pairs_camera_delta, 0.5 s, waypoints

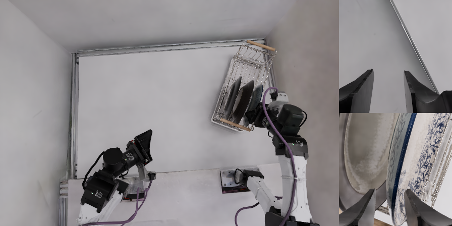R 365 2 809, -14 -53 84, 97 9 22, 31. L -82 88 703, 71 -39 58, -41 44 80, 31. Camera 1031, 0 -17 -98

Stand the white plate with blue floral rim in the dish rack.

R: position x=-2 y=+46 z=-42 rotation rx=-2.3 ry=-0.3 rz=+0.3 grip=+1 | L: position x=+0 y=+0 z=+0 rotation rx=+0.0 ry=+0.1 rz=+0.1 grip=-1
